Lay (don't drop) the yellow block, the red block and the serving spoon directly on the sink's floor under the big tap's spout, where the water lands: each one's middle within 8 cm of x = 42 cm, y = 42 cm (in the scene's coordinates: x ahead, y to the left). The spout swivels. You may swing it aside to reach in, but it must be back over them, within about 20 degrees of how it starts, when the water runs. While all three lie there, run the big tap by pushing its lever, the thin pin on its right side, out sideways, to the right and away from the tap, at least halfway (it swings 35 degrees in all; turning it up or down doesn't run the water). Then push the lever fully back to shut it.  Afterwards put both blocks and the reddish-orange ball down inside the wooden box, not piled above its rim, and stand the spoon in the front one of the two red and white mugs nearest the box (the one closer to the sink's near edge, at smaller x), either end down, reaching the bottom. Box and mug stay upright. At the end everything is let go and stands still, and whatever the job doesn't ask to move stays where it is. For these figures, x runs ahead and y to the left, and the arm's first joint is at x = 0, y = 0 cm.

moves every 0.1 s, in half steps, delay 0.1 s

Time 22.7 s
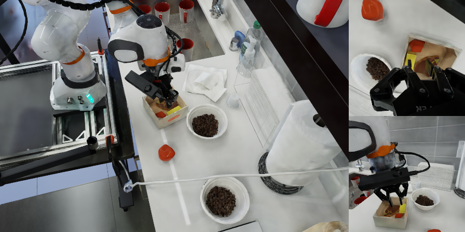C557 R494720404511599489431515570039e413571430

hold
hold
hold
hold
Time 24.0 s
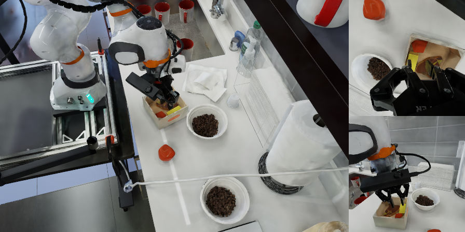C557 R494723403512599488431517570039e418571429

R498550501
R502542499
R504536499
R506526500
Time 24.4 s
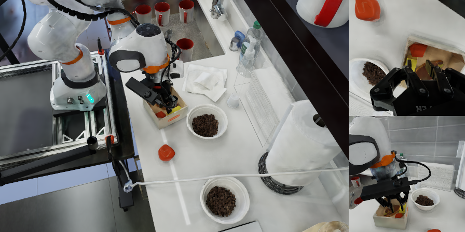C557 R493728402512599488431517570039e425572426

R506518500
R507512502
R505510503
R505508503
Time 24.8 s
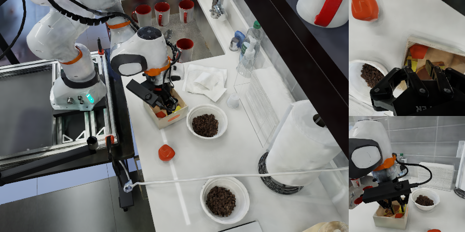C557 R494729402511599488431516571039e428573424

R504508501
R504506501
R502506499
hold
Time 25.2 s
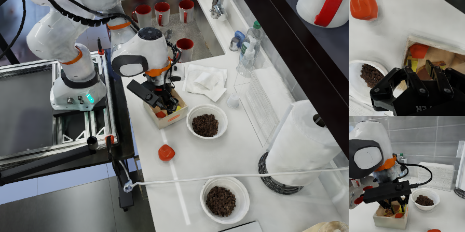C557 R494730402511599488432516571039e429573424

hold
hold
hold
hold
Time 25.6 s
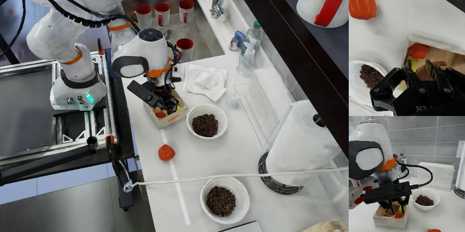C557 R494731402511599489432516571039e430573423

R497500497
R494502494
R488502489
R485504486
R483504487
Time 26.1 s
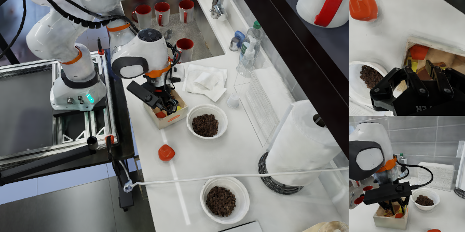C557 R493731401511599488431516571039e430573423

R483504487
R486502490
R487502494
R491500497
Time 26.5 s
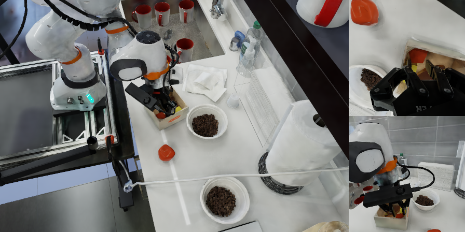C557 R492731400511599488431516571039e430573422

R491500499
R491500499
R491500499
R492500501
R494500502
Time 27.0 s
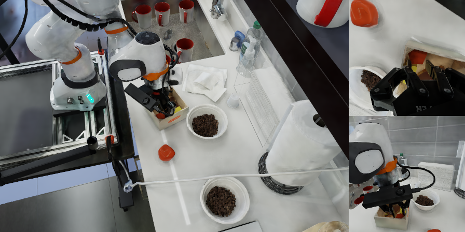C557 R492731399511599488432516572039e430573422

R496498501
hold
hold
hold
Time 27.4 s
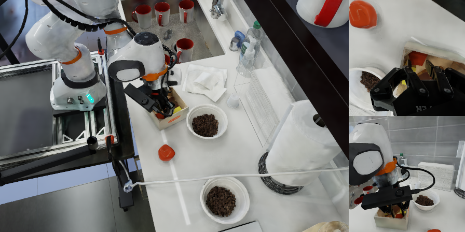C557 R491732399511599489432516572039e430573422

hold
hold
hold
hold
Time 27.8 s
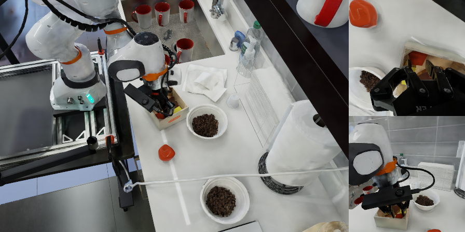C557 R491732400511599489431516571039e430573422

R500498500500502500461
R500498500500502500461
R500498500500502500464
R498500501500502500469
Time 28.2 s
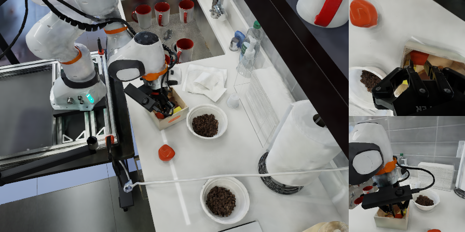C557 R491731400511599489432516571031e430573422

R498500501500502500469
R500500500500502500469
hold
hold
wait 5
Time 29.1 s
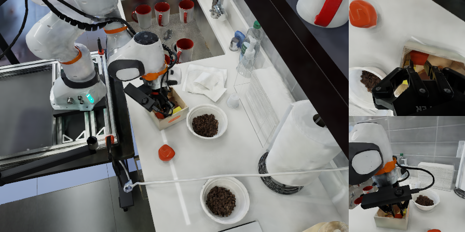C557 R491731400511599489432516572031e430573422

hold
R501482502
R501464504
R499434511
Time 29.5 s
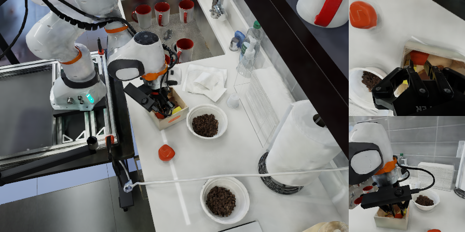C557 R492730400512599489434516574031e426573424

R494412515499494503490
R493388517497494503490
R491376518497494503490
R487390557499494504490
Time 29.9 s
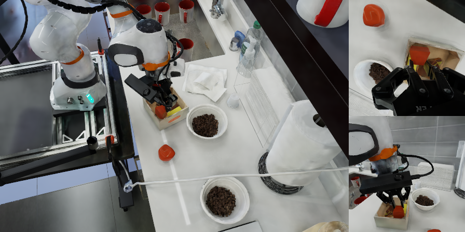C557 R493717401510599487434516573031e411572430

R484412598502494506490
R482454643504494507490
R478490669507496508490
R475514679508496510490
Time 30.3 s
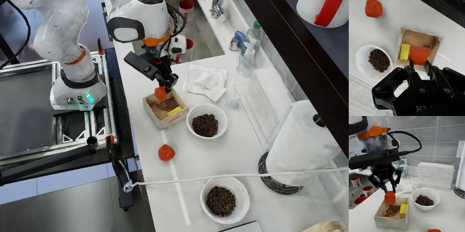C557 R493707418509599489432514572031e394573433

R477526678510498511490
R478530676509498514490
R482532675509498514490
R485536678509498514490
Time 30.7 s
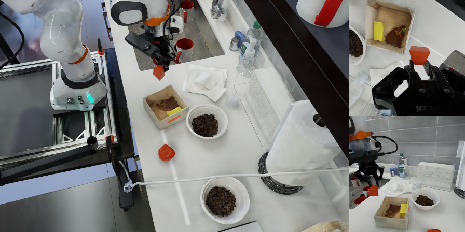C557 R489709444507600494430509571031e394573432

R490536680509498514490
R491540684508498512490
R493546688509498510490
R489550689508500506490
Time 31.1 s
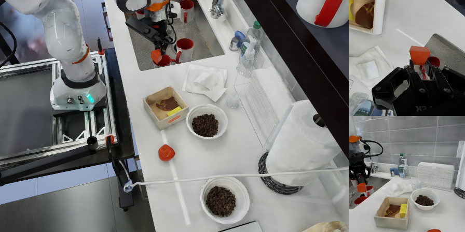C557 R487712470504600497429504570031e403572434

R487554690508500504490
R481558692507500502490
R477560693509500501490
R475562692508500497490
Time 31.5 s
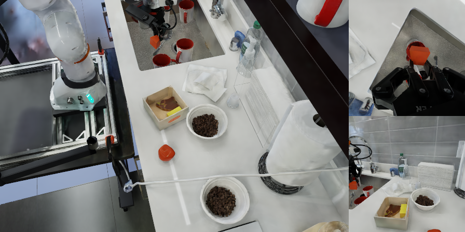C557 R484717496506600501429504570031e416572441

R473564692508500497490
R471564693507500496490
R467566694508500497490
R467566694508502497490
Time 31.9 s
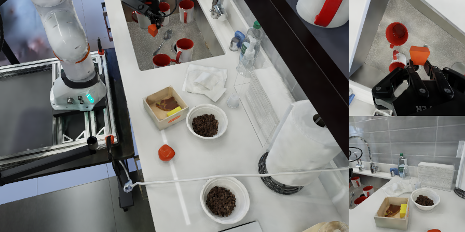C557 R479722522513599503429507570031e430576451

R471568693507502496490
R481580683
R488592675501502496490
R512620639492502503490
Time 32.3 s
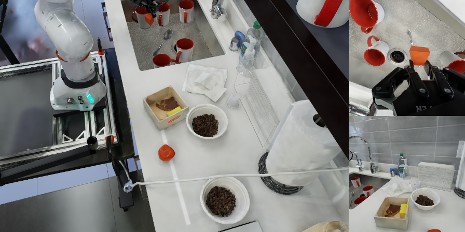C557 R473729549516598508429506570031e441584465

R530642610485502507490
R547658577482502510490
R552664556483502512490
R541656535484498509490
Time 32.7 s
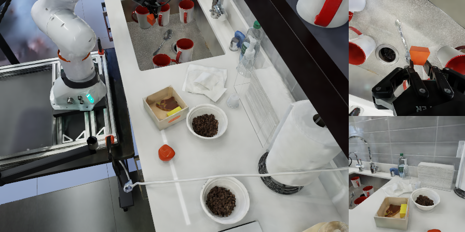C557 R477745561513599503431507572031e450598479

R529646524488496508490
R516634516489494506490
R510624511489494506490
R508608510491494505490
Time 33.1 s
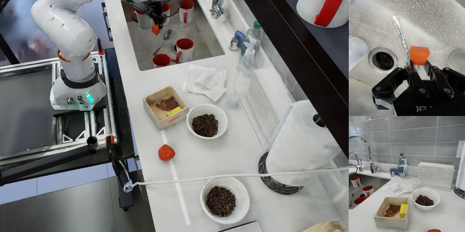C557 R480763562508600498432507573031e458612487

R508594510492494503490
R507574508494494502490
R507558508496494499490
R504542507496492499490
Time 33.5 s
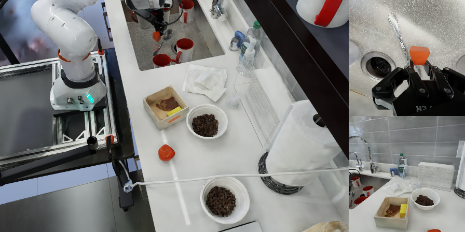C557 R481772562507600496432507573031e460619490

R503532508497492499490
R502526506497494499490
R501522504497494499490
R501522502497494499490
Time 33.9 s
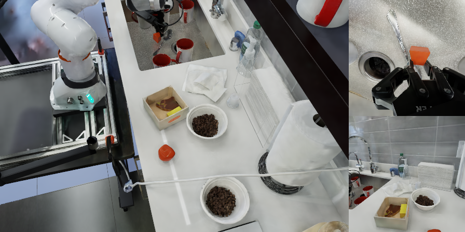C557 R481773563507600496431507572031e460622491

R501522502498494501490
R499522503498494501490
R501516502
R501510502
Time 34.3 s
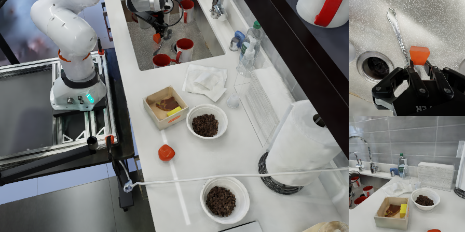C557 R481776563507600496430508571031e460623491

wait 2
R499502496
R499502496
R499502496
R499502496
R499502496
R499502496
R499502496
R499502496
R499502496498500501514
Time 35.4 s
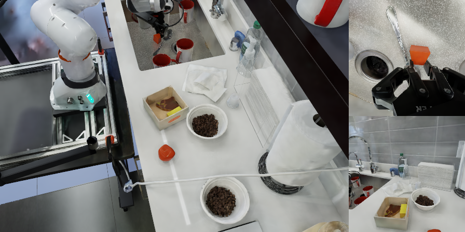C557 R481776563507600496429508570031e460624492

R499502496498500501511
R499502496498500501511
R501498502500500500506
R504492507
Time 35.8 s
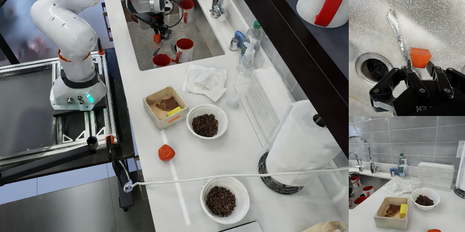C557 R480778562506600494429509570042e460624492

R506486511
R504488507
R501490504
R498492501
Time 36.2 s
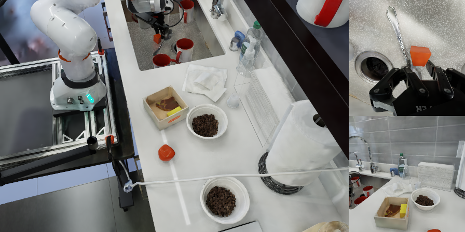C557 R482777563507600495429509570042e460625492

R497494499
R497494499
R497494499
R497494497
R497496497
R496496495
R496498495
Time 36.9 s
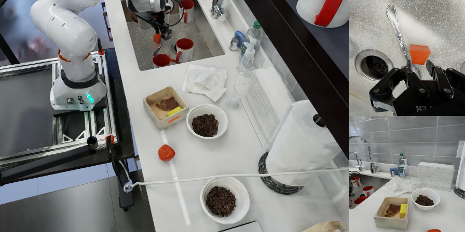C557 R482776563507600495429509570042e460624492

R496498495
R496498495
R497500497
hold
hold
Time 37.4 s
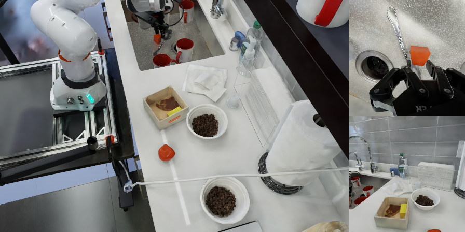C557 R481776563507600495429509570042e460623492

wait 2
R499480503
R499462503
R494426502
R492398501
R479368492503502497500
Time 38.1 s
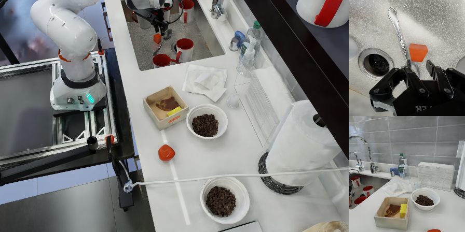C557 R481769564508600495429509570042e458617490

R469348483505500490500
R461342452508506485500
R456342424509512482500
R470366384508526487505
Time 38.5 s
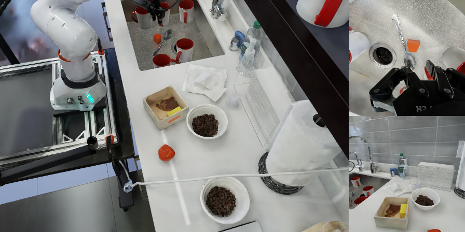C557 R477748562514599498430511571042e451602482

R488388355510538492505
R508414333510548499508
R519432323512554504500
R524440324515558506507
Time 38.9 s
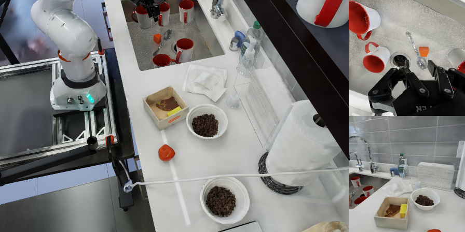C557 R476733540516599496446512583052e441585467

R523442328515558508500
R521440333515558506507
R522438337515556506500
R523438341516554503507
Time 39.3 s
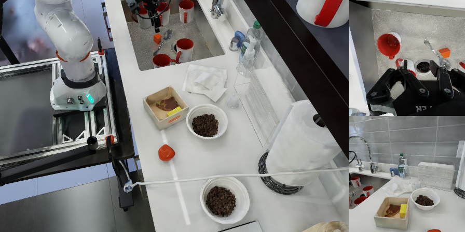C557 R480727514509599494474508596060e432576452

R527438339515554501500
R530442336514554497506
R534446335514554497500
R533450333512554498500
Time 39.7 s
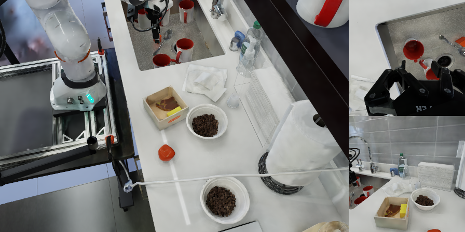C557 R483720489505600498503502600065e418572439

R533454331512554498500
R533456331511556496500
R531460332511556496500
R531464332511556496500
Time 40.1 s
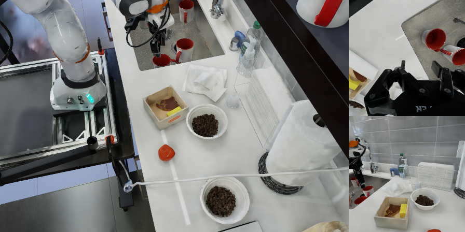C557 R488715463505600501532498595065e406572429

R533466331511556496500
R536468330511556494500
R538468327509556495500
R539472325507554496500
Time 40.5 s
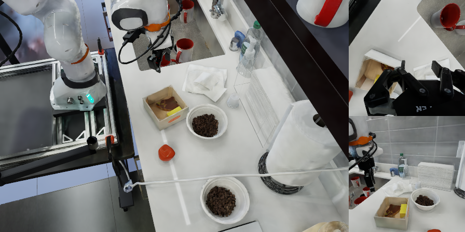C557 R491711438506600505559492580065e397573426

R540474322506554498500
R544498334506546498500
R550524345504538499500
R549554381501524502500
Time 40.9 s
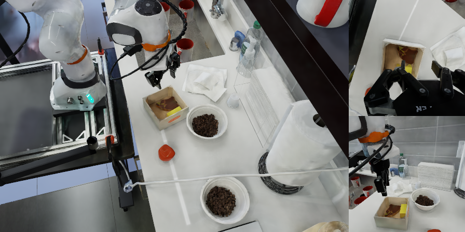C557 R495709416510599509577487562065e398573426

R551576407496514501500
R546574434494506502500
R542564450492502503500
R537540460492500503500
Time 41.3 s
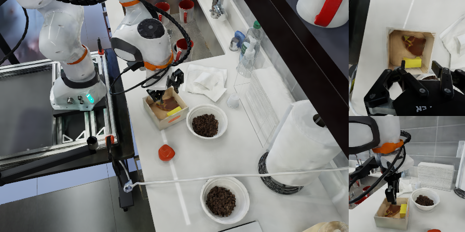C557 R497718408509599510581487557065e410571424

R535522465494500500500
R532510468495500497500
R530506471494502496500
R527504474494502496500
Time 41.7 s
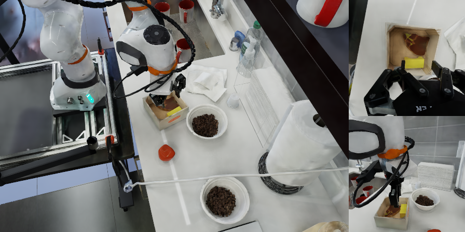C557 R498720407508599509581488558065e417571424

R527504474494502496500
R522506478
R514506485
R508504491
